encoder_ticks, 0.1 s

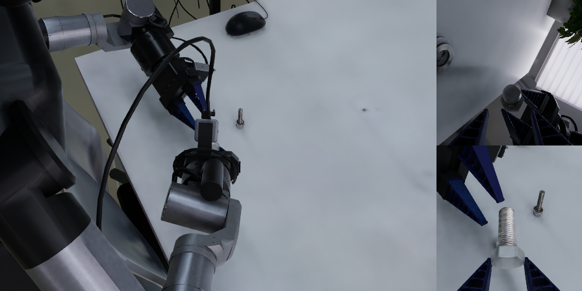R joints -26 -46 54 -106 -52 19 -106, 354 16 95, 41 78 -47, 89 -46 0, 34. L joints -19 23 0 -67 96 79 77, 366 86 101, 20 -92 -34, 44 -23 87, 44. Camera 53 -634 1038, 27 55 -79, 90 -44 0
1754,1530,2665,847,1459,2264,844,34,1830,2315,2051,1290,3140,2946,2921,44

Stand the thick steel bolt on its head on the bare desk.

1754,1530,2666,847,1458,2263,844,0,1814,2302,2043,1309,3131,2933,2927,44
